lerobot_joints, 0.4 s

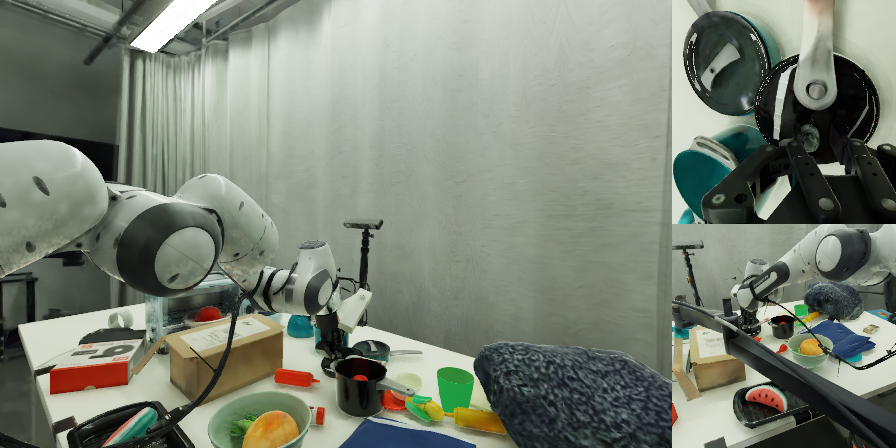R joints 5 63 14 -62 -17 148 -85, 842 212 44, 39 12 -91, -88 -26 -41, 32. Camera 192 -406 429, 72 69 -3, 69 -72 1
{"j1.pos": 5.0, "j2.pos": 62.9, "j3.pos": 13.8, "j4.pos": -62.0, "j5.pos": -16.8, "j6.pos": 147.9, "j7.pos": -84.8, "grip.pos": 36}

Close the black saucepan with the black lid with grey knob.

{"j1.pos": 5.6, "j2.pos": 63.4, "j3.pos": 13.6, "j4.pos": -60.4, "j5.pos": -16.9, "j6.pos": 145.4, "j7.pos": -84.6, "grip.pos": 0}
